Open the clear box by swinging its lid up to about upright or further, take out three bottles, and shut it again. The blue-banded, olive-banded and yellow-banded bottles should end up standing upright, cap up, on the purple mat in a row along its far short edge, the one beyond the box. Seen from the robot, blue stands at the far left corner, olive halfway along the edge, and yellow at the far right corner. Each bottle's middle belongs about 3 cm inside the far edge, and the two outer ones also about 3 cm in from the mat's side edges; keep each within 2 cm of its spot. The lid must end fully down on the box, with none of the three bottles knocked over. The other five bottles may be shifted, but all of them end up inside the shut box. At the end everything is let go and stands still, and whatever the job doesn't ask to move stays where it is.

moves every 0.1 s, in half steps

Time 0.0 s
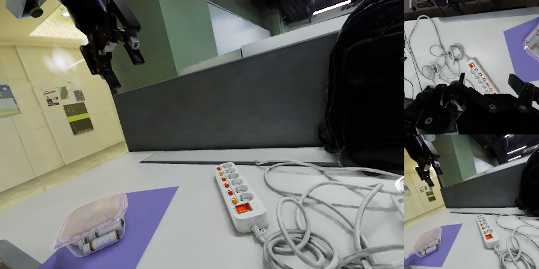C513 R468491345526595486420530552082e398398249

R476518505501506503460
R454538510504512506460
R442548514504512506460
R449546512505512504460
R447542512505514504460
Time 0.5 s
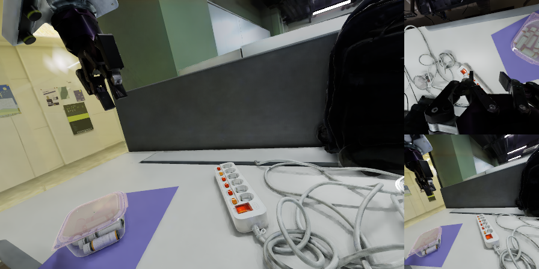C513 R456500347521597487425525561047e398398251

R446544513507514505460
R446544513506512507460
R446546513504512506466
R446544513504514506475
R446544513505514504484
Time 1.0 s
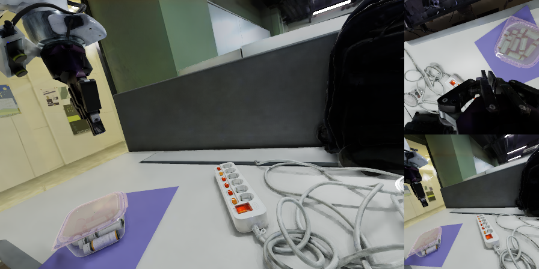C513 R441512350514598488432518571003e399398254

R449544512507512505493
R446544513507512505500
R446544513504512506500
R446544513504514506500
R445546515504514506500
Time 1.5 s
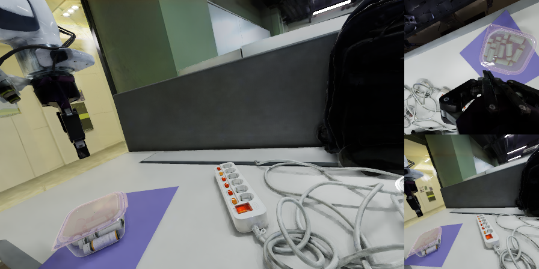C513 R427524353508599491440512579000e401397259

R446546513506512507500
R446544513506512507500
R447544512505514504500
R446544513505514504500
R449540512505512504500
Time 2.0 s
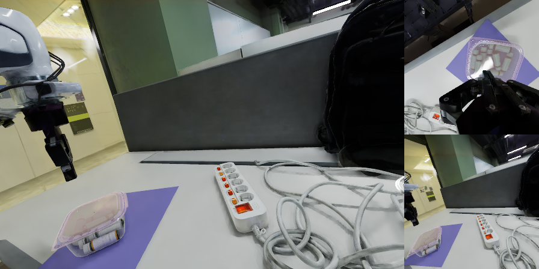C513 R413535356502600495450506586000e403397266

R460534511504510506500
R471524507503506503500
R475520507503506503500
R478516506502506501500
R481516505502504501500
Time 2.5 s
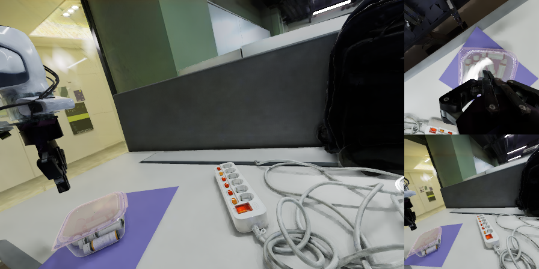C513 R406541358499600497455503589000e404398272

R487512505502504501500
R489510506
R489510504501502503500
R488510503
R488508503502504501500
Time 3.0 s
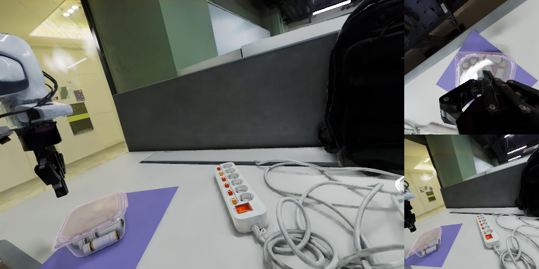C513 R403544359497600497457501590000e405399275

R489506504
R495504502
hold
hold
hold
R478520495498500505500
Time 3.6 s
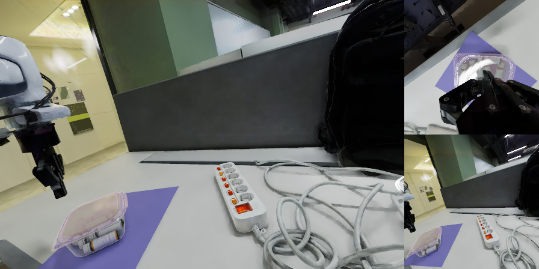C513 R401545359497600498458501591000e406399277

R455538487496500509500
R441548485497500512500
R449546486498500510500
R455548487496500509500
R460546491497500507500
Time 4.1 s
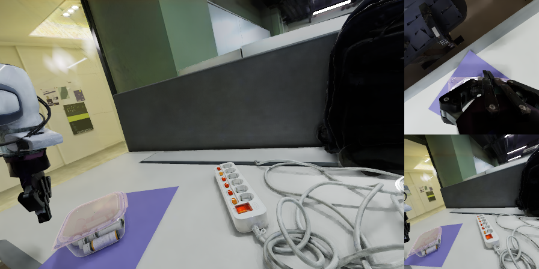C513 R389557355489599494458501591000e409402288

R478554499
R493562501
R501546503
R508534508
R513528510
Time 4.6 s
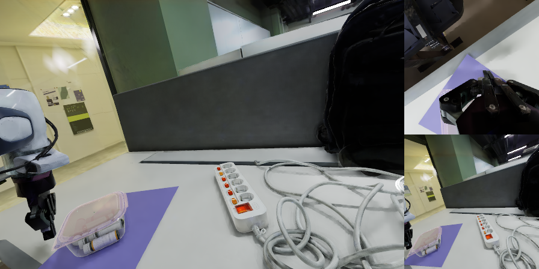C513 R388569355488599494458501591000e413408300

R518526508
R520512513
R519474512
R513454506
R512440503
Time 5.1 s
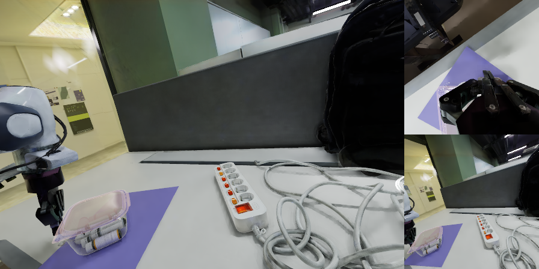C513 R392566357488599494458501591000e413407298

R514436504
R517434505
R523428508
R537418514501500498500
R548410521502500495500
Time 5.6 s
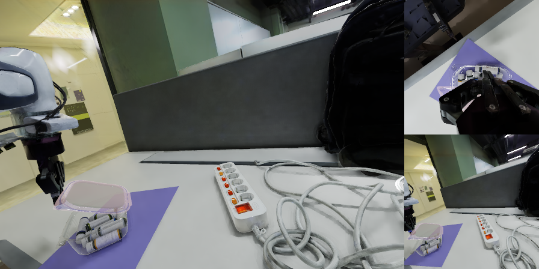C513 R399547361489599495458500591000e408400282

R560414527504500491500
R566424529505500489500
R567448527503500488500
R559464524502498490500
R553472523501498492500
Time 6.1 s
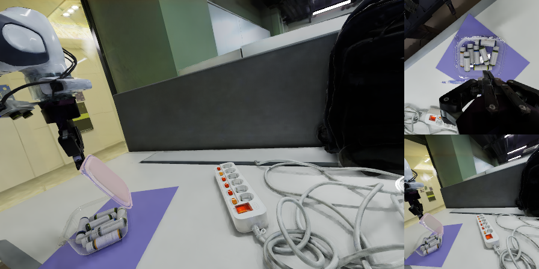C513 R416532368499600499458500591000e406398272

R557474525
R556478527
R549486524
R532492516
R523496512
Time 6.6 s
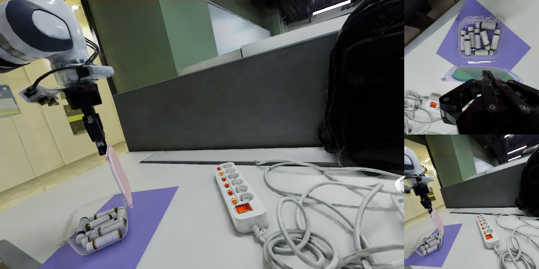C513 R428527374500600499458501591000e410398275

R523500512
R525504513
R519502511
R512498507
R511498505
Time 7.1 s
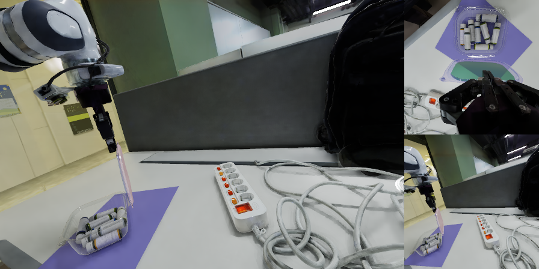C513 R433528376500600499458501591000e412399278

R513500506
R512502507
R512500507
R507500503
hold
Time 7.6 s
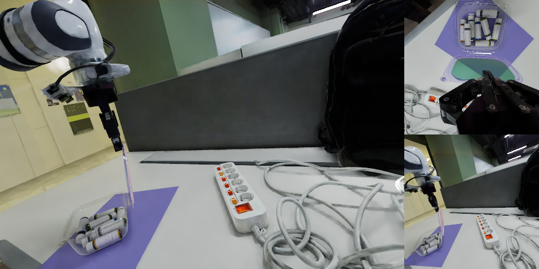C513 R436528377500600499458501591000e413399279

hold
hold
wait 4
R470504498498494495529
R441510494495486491529
R432512492493484490527
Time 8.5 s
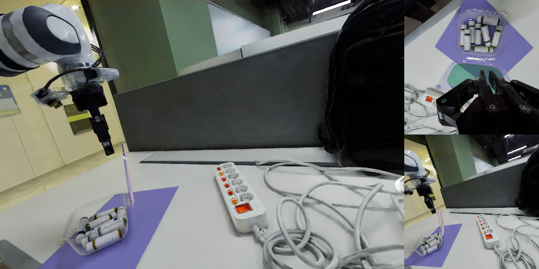C513 R428530377504600497451505587015e412400280

R444516489493486490518
R448520490493484490510
R442522492493486490500
R454536495493486490500
R467548496492484488500
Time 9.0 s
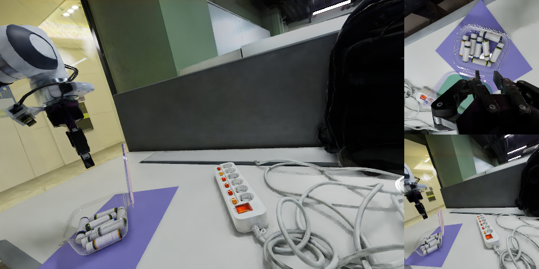C513 R414536374514599491439516578029e411401284

R468554499493486490500
R481552503495486491500
R497548503495488491500
R499550502497490492500
R498536504498492495500
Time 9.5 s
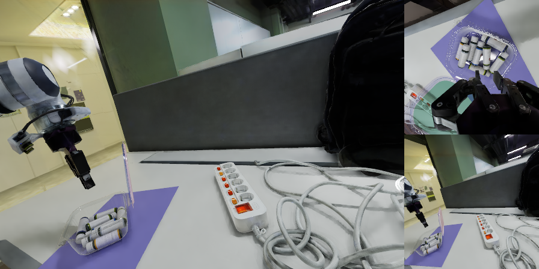C513 R410550374522597488432524569029e415406296

R501524503498494495500
R501522503497494497500
R499524502497494497500
R502518501
R501514503501498498500
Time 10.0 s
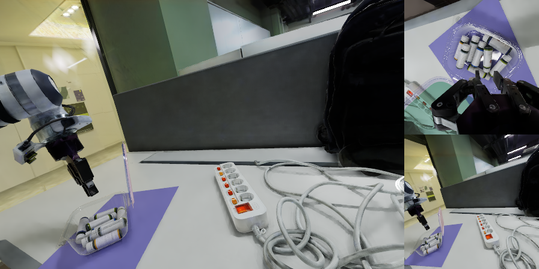C513 R410555374525596487429528565029e416409301

R499514502499496497500
R499516502
R501516503499498497500
R502508501
hold
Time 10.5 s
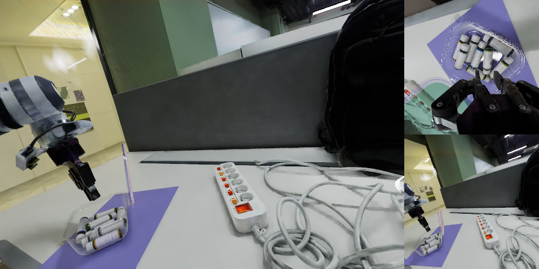C513 R410558374527595486428530563029e416411304

hold
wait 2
R496526494500498500500
R491550490
R491548492
R496536498502498501500
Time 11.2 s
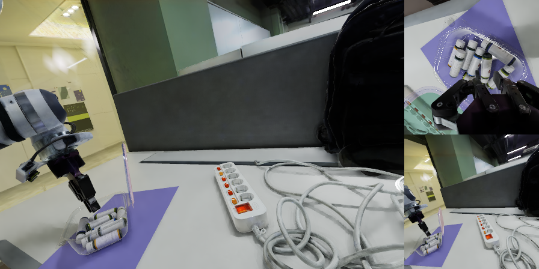C513 R409566372527595487427529562029e417414308

R499524502
R495530496
R499528497
R502520501
R500518500
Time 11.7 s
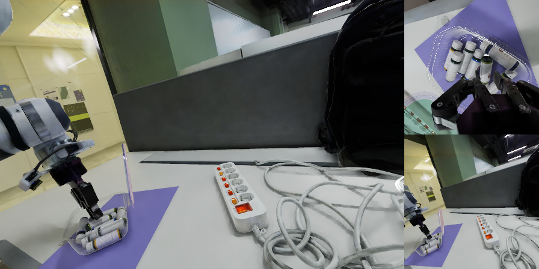C513 R409571371527595487427529562029e417417311

R498516499
R501514498
R501510498
R501510498
R501510498
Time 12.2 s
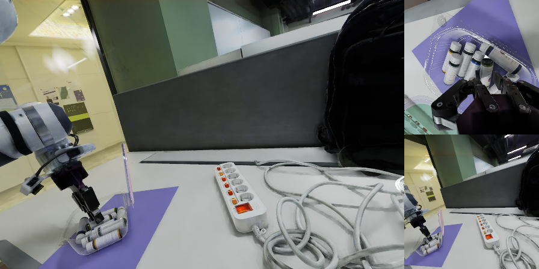C513 R409574371528595487427529562029e417418313

R499510497
R499506497
R500502500500500500470
R500502500500500500470
R500502500500500500473
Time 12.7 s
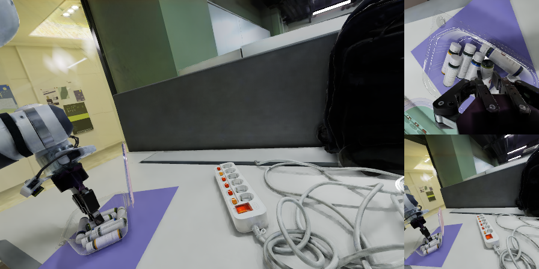C513 R409575370528595487427529562023e417418313

R500502500500500500477
R500502500500500500477
R500500500500500500477
R500470500
R500438500
R486410503503508499490
R470408500504516500490
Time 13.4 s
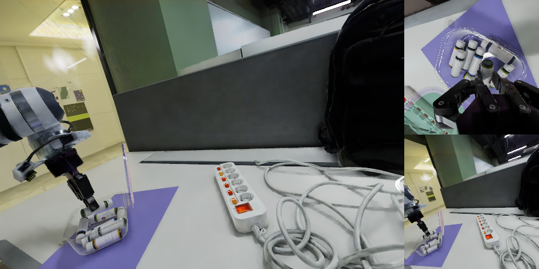C513 R407562372527595488430528566023e415412306

R448442504506522501490
R441466509507526499490
R453488508505520498490
R451492511505520498490
R444496513509526500490
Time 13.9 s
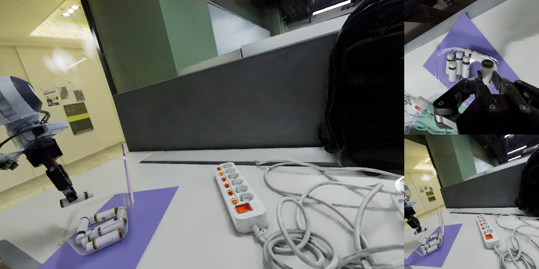C513 R394555374526596490446523581023e410410302

R445498511507520499490
R446498509505520498490
R443498514508528497490
R449500512505520498490
R447498512505520498490
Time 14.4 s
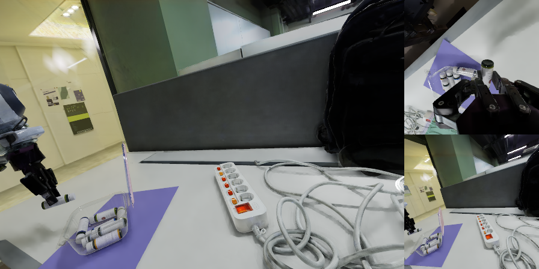C513 R379556377526596491465518592023e405413306

R445498515510528498490
R449498512507520499490
R446502509505520498490
R447504516510526498490
R451506513507520499490
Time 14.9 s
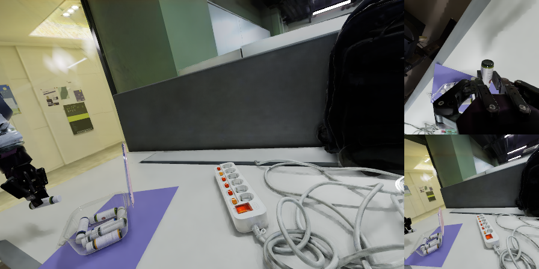C513 R364556381525597493486510598023e400416310

R455522509508520497490
R461536514508528497490
R464536513507520499490
R477538507507516499490
R498534505507518499490
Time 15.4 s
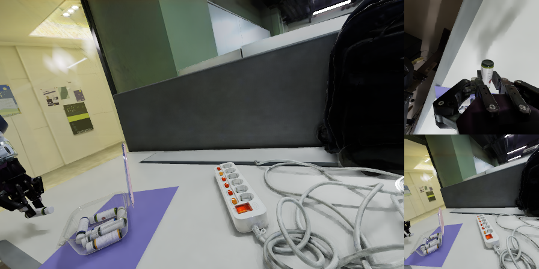C513 R356565383526597495506504600022e395423316

R496544500505516498490
R492528503504510500490
R496514505
R501512503502502501490
R500520500500504500490
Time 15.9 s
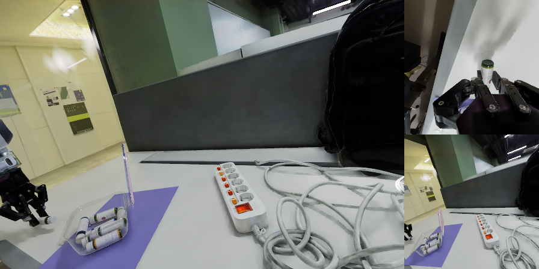C513 R356573383525597496513501599022e392427319

R498520499e481510503
R499512502e479504497
R496508500
R498510499
R501512503
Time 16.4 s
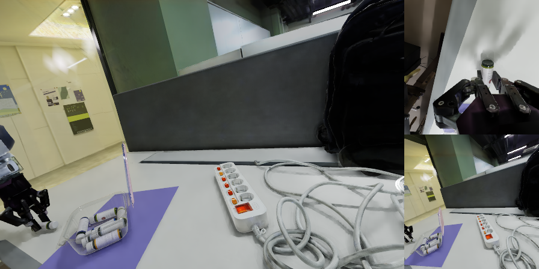C513 R356577383526597495514501599022e389429319

R499510502
hold
Re491500496
Re491500496
hold
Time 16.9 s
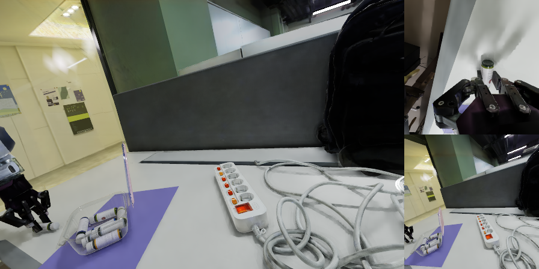C513 R356577383526596495514501599022e388429319

hold
hold
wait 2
R498500499500500500515
R498500499500500500515
R498498499504500517515
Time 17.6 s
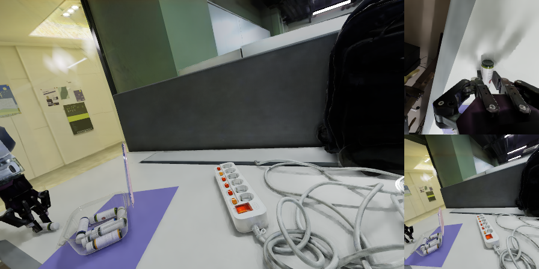C513 R355578383524597496514501599027e390429320

R501498498505500533515
R515494496506500540507
R512490497505500539500
R500492496505500539500
R502494496505500539500
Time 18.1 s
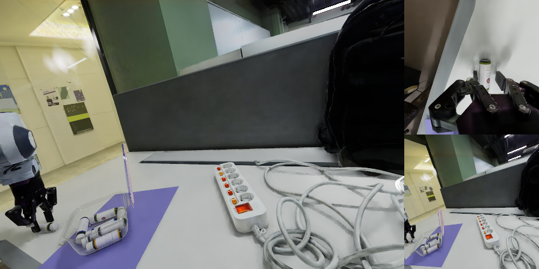C513 R356577383489599501515500599038e407427320

R506498496505498539500
R504500495505498539500
R503498497505500539500
R502496496506500540500
R502498496506498540500
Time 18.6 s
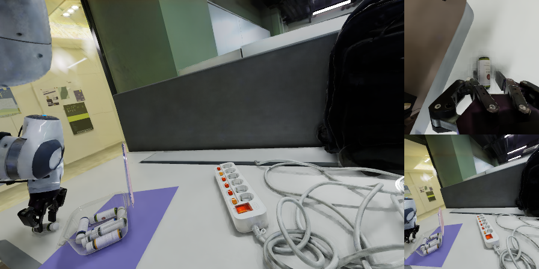C513 R357577383454589507515500599038e436437323

R502500496505498539500
R503500497505498539500
R501498498506498540500
R502502496503498523500
R501504498499498506500
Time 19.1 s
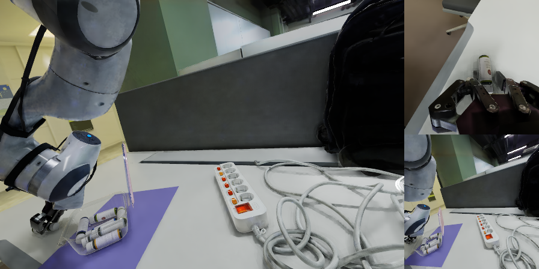C513 R359577383430571510515501599038e465460316

R494500499500496496462e477478512
R491498500500498496462e479480513
R503502497501500498465
R507502494500500500474
R505504493498498499477
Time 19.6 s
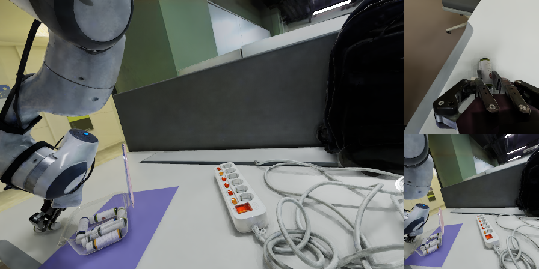C513 R358577383431571510514500599022e463458317

R500504496498498499477
R499504497499500497477
hold
hold
hold
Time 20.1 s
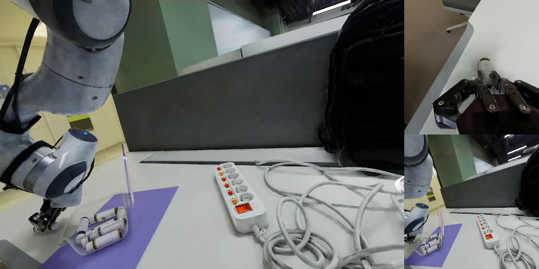C513 R358577383431572510514500599022e461455317

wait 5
R501474498497500492490
R503446499496500485490
R512426507495502472490
R519430512492504464490
R533452523491504461490
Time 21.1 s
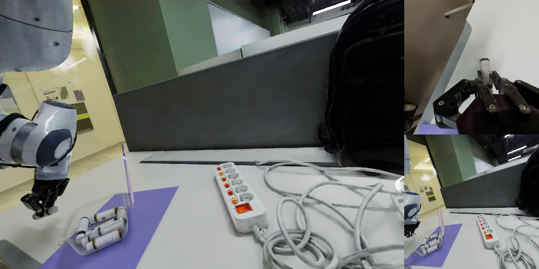C513 R361564385449586506516502599022e447433315

R542464529492504464490
R556482537492504464490
R556492536492504464490
R552496540490504463490
R553500539490502463490
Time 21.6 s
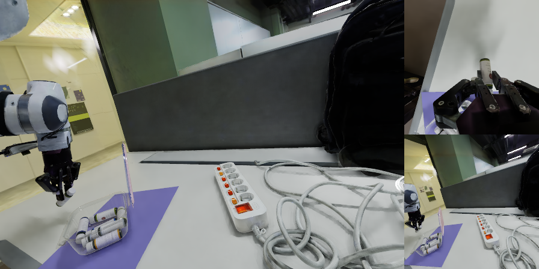C513 R375560393480598500520504598022e426421314

R558502541491502461490
R557500540493504462490
R555498539493504462490
R557500540492504464490
R557502540492504464490
